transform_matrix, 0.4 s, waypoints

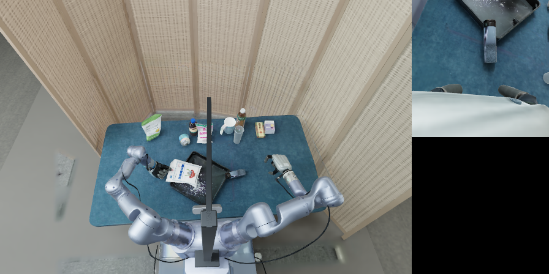R 359 -350 178, 4 58 -81, 94 24 22, 52, tips -21 91 116, -43 137 132, -35 75 73, -49 70 65, -64 71 56. L 398 189 84, 11 -96 -24, 31 27 -91, 1, tips 3 101 99, 31 115 139, 37 66 97, 46 70 74, 63 69 66. Camera -194 7 1351, 54 -2 -84, -3 -100 0
right matrix: -0.326 0.944 0.044 0.359 0.778 0.242 0.579 -0.350 0.537 0.223 -0.814 0.178; gripper: 0.052; thumb: -0.021 0.091 0.116; index: -0.043 0.137 0.132; middle: -0.035 0.075 0.073; ring: -0.049 0.070 0.065; little: -0.064 0.071 0.056
left matrix: -0.945 0.307 0.109 0.398 -0.025 0.265 -0.964 0.189 -0.325 -0.914 -0.243 0.084; gripper: 0.001; thumb: 0.003 0.101 0.099; index: 0.031 0.115 0.139; middle: 0.037 0.066 0.097; ring: 0.046 0.070 0.074; little: 0.063 0.069 0.066

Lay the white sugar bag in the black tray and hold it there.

right matrix: -0.317 0.942 0.112 0.346 0.812 0.208 0.544 -0.375 0.489 0.264 -0.831 0.177; gripper: 0.060
left matrix: -0.949 0.287 0.131 0.388 -0.075 0.198 -0.977 0.190 -0.306 -0.937 -0.167 0.061; gripper: 0.000; thumb: 0.004 0.101 0.099
